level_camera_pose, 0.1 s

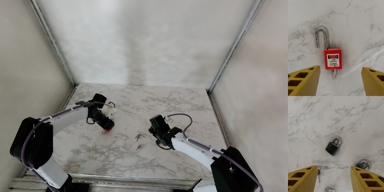R 96 731 389, -7 81 58, 81 38 -43, 47. L -206 745 444, 23 95 24, 76 -2 -65, 57. Camera 825, 2 74 67, 100 -2 0
R524683347493581558581538457047 L449686361523595524576498435057

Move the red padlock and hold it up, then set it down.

R521677349479570568581551472046 L444691359512598516579500439058
